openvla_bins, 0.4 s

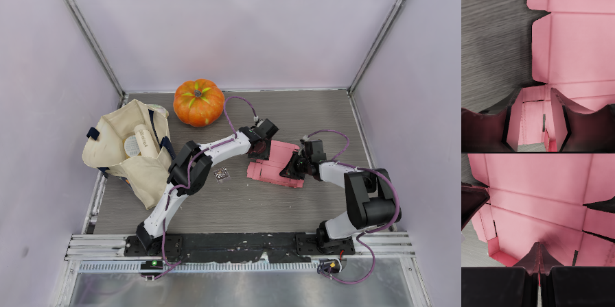R 215 80 1040, -41 0 91, 83 41 37, 0. L 128 14 1073, 25 8 96, 96 11 -26, 35. Camera 962, -2 -50 -87

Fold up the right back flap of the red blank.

128 128 128 128 128 128 0 128 127 126 126 134 124 98
